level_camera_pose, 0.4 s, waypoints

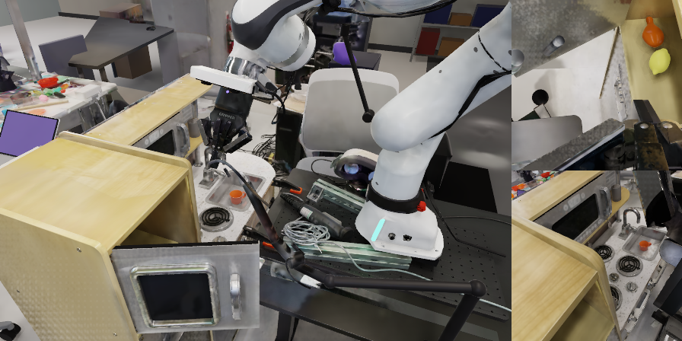R -89 384 596, -33 79 -51, -88 -6 46, 1. Camera 857, 0 56 83, 100 0 0
R478596399467579449412494546001

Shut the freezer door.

R465576375476594475413490547000
